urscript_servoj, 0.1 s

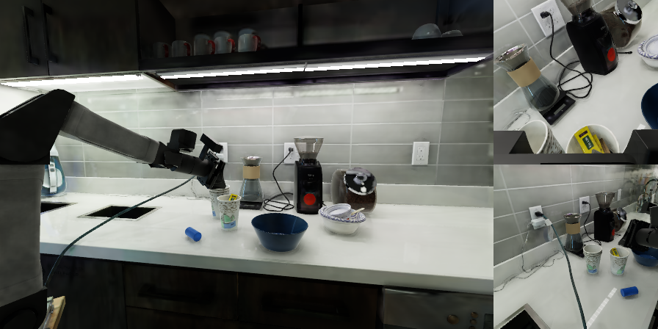R joints 29 96 72 6 15 28, 463 229 172, 93 22 -28, 11 -92 -38, 35. Camera 176 -414 315, 52 85 -11, 85 -53 -1
servoj([0.5034, 1.6681, 1.2627, 0.1081, 0.2567, 0.4842])
rq_move(134)

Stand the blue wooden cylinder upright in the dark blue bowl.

servoj([0.5084, 1.6098, 1.3518, -0.2009, 0.2768, 0.7156])
rq_move(133)
